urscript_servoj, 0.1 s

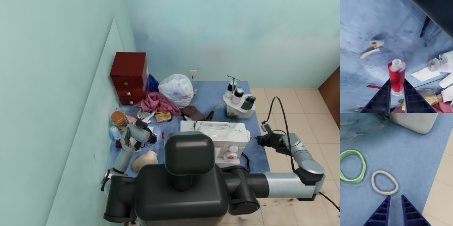R joints 7 -90 16 -77 38 -35 19, 364 -540 48, 60 24 -76, 38 -93 1, 19. L joints -27 24 -13 -110 31 91 -73, 430 129 22, 35 -21 -91, 73 67 12, 20. Camera -159 40 1179, 55 -2 -83, -6 -100 -1
servoj([0.1146, -1.5777, 0.2863, -1.3498, 0.6701, -0.6189, 0.3267]) # right
rq_move(208) # right
servoj([-0.4685, 0.4235, -0.2322, -1.9132, 0.5496, 1.5824, -1.2761]) # left
rq_move(206) # left

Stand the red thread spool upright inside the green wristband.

servoj([0.1161, -1.5777, 0.2843, -1.3498, 0.6690, -0.6189, 0.3245]) # right
rq_move(206) # right
servoj([-0.4400, 0.4358, -0.1966, -1.9787, 0.5792, 1.5809, -1.2769]) # left
rq_move(255) # left
